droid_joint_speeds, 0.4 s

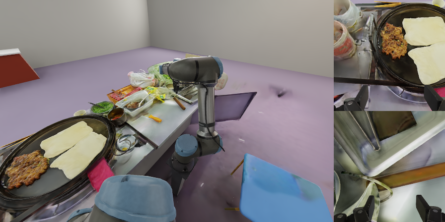R joints -128 -120 -78 -76 91 89, 444 -816 144, -7 5 -100, -79 60 9, 68. L joints -47 -54 -109 -85 72 41, 377 360 430, 49 -1 -87, -2 -100 -1, 88. Camera -120 0 728, 49 -58 -66, -77 -64 0

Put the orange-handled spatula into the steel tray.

[0.44, 0.30, -0.48, 0.11, -0.05, 0.98, 0.22, 0.00, 0.00, 0.00, 0.00, 0.00, 0.00, 0.00]
